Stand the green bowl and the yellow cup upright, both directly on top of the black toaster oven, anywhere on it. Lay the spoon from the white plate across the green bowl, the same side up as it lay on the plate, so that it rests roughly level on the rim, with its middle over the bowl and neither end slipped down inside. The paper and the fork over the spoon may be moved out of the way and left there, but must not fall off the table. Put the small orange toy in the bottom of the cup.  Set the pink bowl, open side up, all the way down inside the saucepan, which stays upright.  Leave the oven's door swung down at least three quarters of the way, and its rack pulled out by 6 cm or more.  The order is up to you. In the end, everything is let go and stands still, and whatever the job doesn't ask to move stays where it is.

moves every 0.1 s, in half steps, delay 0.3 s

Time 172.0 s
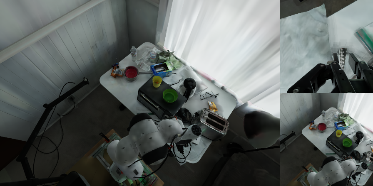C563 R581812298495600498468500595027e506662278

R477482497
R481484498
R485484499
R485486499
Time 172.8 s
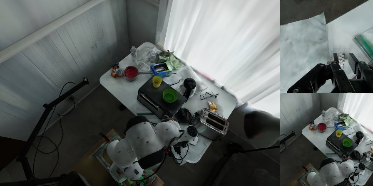C563 R577810297499600499468500595027e502659274

hold
R504502499
R504504499
R504504499
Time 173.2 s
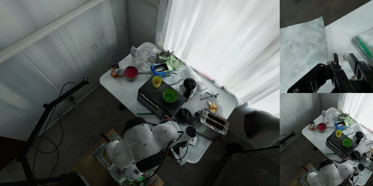C563 R575809297500600500469500595027e501658273

R504504499
R504504499
R504504499
R504504499
R504504501
R502516500
R502526500
R500528500
R498530502
R499528504
R499526506
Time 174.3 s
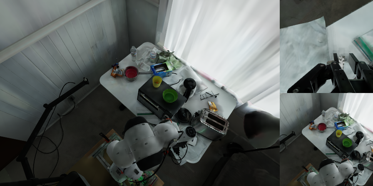C563 R576810296500600499469501595027e502659274

R499524506
R501516504
R507514505
R513512505
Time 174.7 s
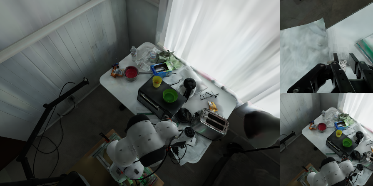C563 R575815296500600499469501595027e504660277

R514510507
R513506505
R509504504
R507502503
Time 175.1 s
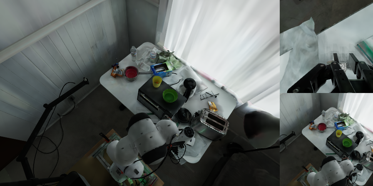C563 R575817297500600499469501595027e506661279

R505500503
R505500503
R504500501
R502500500502498502473
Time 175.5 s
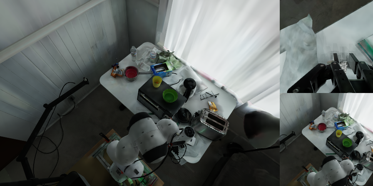C563 R576817297500600498469501595027e506662280

R500500500500498500473
R498500500500500500476
R498500502500500500485
R498500502500500500486
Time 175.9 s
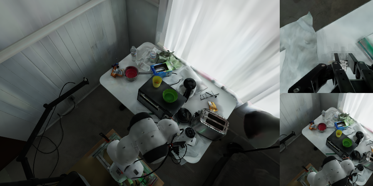C563 R577817297500600500468500595019e507662280

R498500500500500500486
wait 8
R485488495498500509490
R469474490495500515490
R454462485492500522490
R447452482491502526490
R443446483491502524490
R443444483492502522490
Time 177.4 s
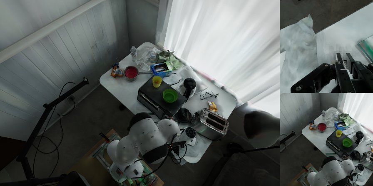C563 R575817297496600499468500595015e506662279

R441446483493502518490
R439448482495502515490
R446438485496502511490
R452424485495502507490
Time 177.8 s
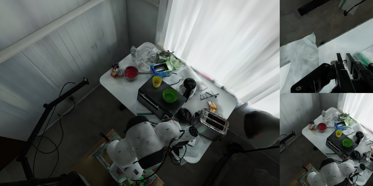C563 R568812294484599495468500595015e502659274

R466408495499496504490
R476394503502488502490
R482390512508476500490
R488390519510464500490
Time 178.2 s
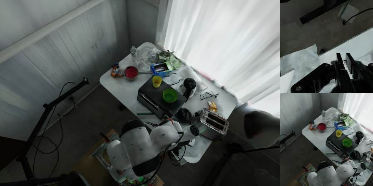C563 R563806292479598493468500595015e498657269

R491392526512454500490
R495396527512448500490
R498398529512446500490
R497400527510446500490
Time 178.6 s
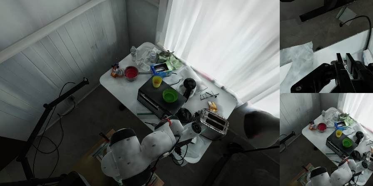C563 R561791295480598495456496590015e488654258

R499400527510444500490
R499400525510444500490
R501404526510444498490
R502408528510444498490
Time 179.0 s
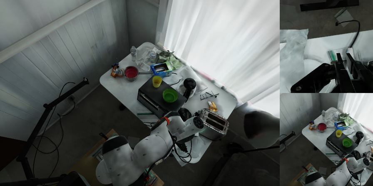C563 R561777301482598497434490575015e481654251

R503416532508444498490
R505422536508444498490
R507430542507446496490
R508436547507446496490
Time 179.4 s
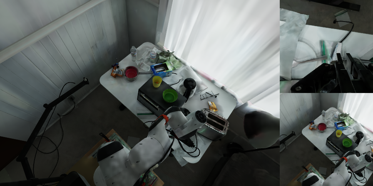C563 R562765307483599499416486552015e479655247

R509444553507446496490e515498513
R510450559508444498490e519498521
R512460567508444498490
R511468575506446499490
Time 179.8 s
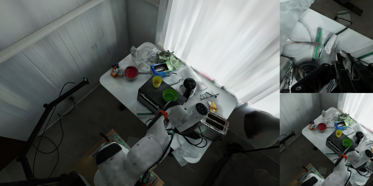C563 R563755315486599501405487527015e479655246

R513478585506446499490
R515484591506446499490
R519488594506446499490
R524490595505446497490
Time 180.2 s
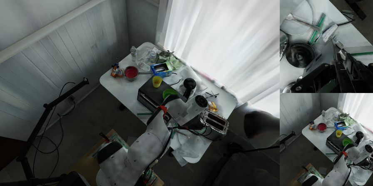C563 R564750326489599503401489498015e481655249

R530494596507446494490
R532498596507446494490
R535502591507450494490
R535504581507456494490
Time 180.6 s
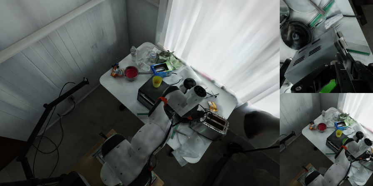C563 R564748337489599504404490473015e485654255

R535506568507462494490
R528502547505474495490
R525502540503480495490
R521500534504482497490
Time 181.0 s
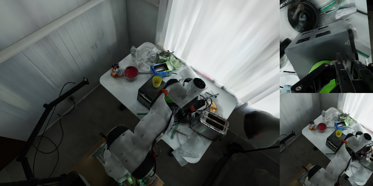C563 R567749351490599505415494447015e489655266

R519498535504482497490
R517500533504484497490
R517500531504486497490
R516500529504488497490
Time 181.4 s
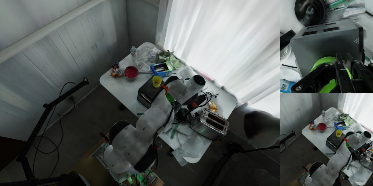C563 R569750356491600505422496437015e491656271

R516500529504488497490
R516500527504488497490
R513498524504492497490
R510498518
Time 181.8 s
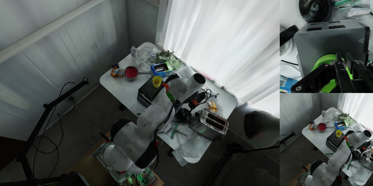C563 R570750359492600505427497432015e492656274

R509496514
R508494511
R508494511
R506494511
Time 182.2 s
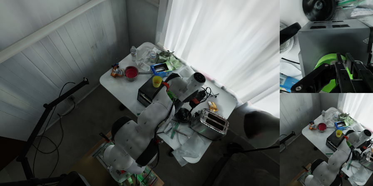C563 R571751361492600505429498429015e492657275

R506496509
R503498505
hold
hold
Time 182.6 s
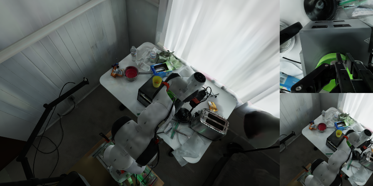C563 R572750362492600506429499429015e493657276

hold
hold
hold
R498516500
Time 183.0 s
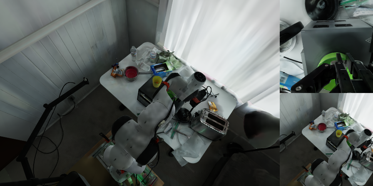C563 R572750363493600507430500429015e493657276

R496528501
R494536501
R493532497
R491530496
R491526496
R491524494
R491520494
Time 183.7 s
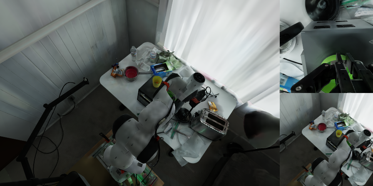C563 R573754364493600506429499429015e493657278

R491520494
R491520494
R491522494
R491520494
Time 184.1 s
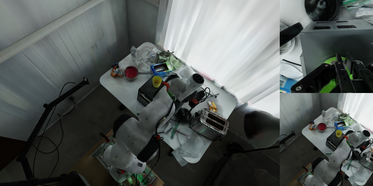C563 R573757364493600506429499429015e494658279

R491514494
R491510494
R491506494
R491506494
